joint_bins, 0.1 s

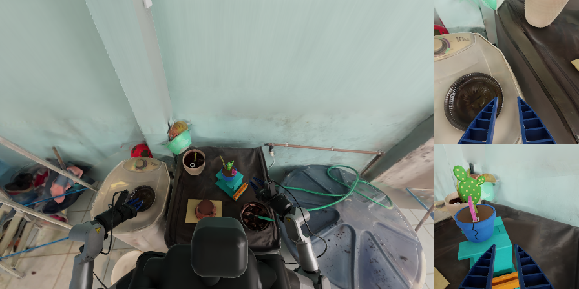R joints 0 -45 -22 -129 98 -48 67, 450 -222 197, 80 57 -18, 58 -81 0, 25. L joints 26 53 55 -124 -84 -70 -65, 335 410 142, 74 -32 -59, -38 -92 2, 26. Camera -51 -15 1063, 67 0 -75, 2 -100 1

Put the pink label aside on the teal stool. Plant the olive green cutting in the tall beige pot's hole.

120 127 133 133 121 127 121 62 128 128 128 128 128 128 129 62
